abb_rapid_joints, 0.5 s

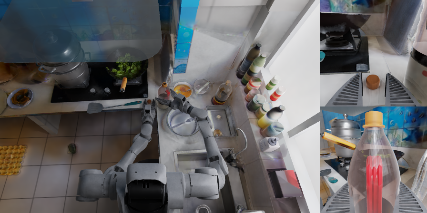R joints -39 -28 -15 -82 22 -6 40, 658 -71 136, 64 74 -20, 76 -65 1, 105. L joints 47 0 30 -80 -11 10 28, 666 21 15, 94 -4 -34, -4 -100 0, 53. Camera -92 -32 1322, 48 -2 -88, -1 -100 2
T_ROB_R: MoveAbsJ [-39.1,-28.5,-14.9,-82.3,22.5,-5.6,40.5], vmax, fine, tool0;
T_ROB_R: g_MoveTo 104.9;
T_ROB_L: MoveAbsJ [47.0,0.1,30.4,-80.0,-11.0,9.9,28.4], vmax, fine, tool0;
T_ROB_L: g_MoveTo 53.3;

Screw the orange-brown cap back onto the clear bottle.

T_ROB_R: g_MoveTo 64.9;
T_ROB_L: MoveAbsJ [47.1,0.4,30.4,-80.1,-11.1,9.8,28.3], vmax, fine, tool0;
T_ROB_L: g_MoveTo 11.9;
